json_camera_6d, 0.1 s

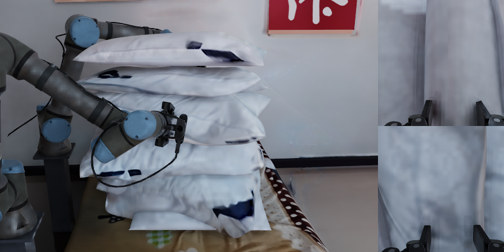R -58 -4 1376, 25 1 97, -18 98 4, 53. L -4 -147 1741, 7 64 -76, -11 -76 -65, 52. Camera 950, 0 -94 -35
{"right": {"position": [-0.058, -0.004, 1.376], "rotation": [0.952, 0.182, -0.246, -0.179, 0.983, 0.035], "gripper": 0.053}, "left": {"position": [-0.004, -0.147, 1.741], "rotation": [0.992, -0.129, -0.016, -0.108, -0.756, -0.646], "gripper": 0.052}}

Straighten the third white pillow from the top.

{"right": {"position": [-0.056, -0.004, 1.382], "rotation": [0.951, 0.184, -0.247, -0.181, 0.983, 0.034], "gripper": 0.049}, "left": {"position": [-0.006, -0.144, 1.733], "rotation": [0.991, -0.130, -0.016, -0.109, -0.756, -0.645], "gripper": 0.049}}
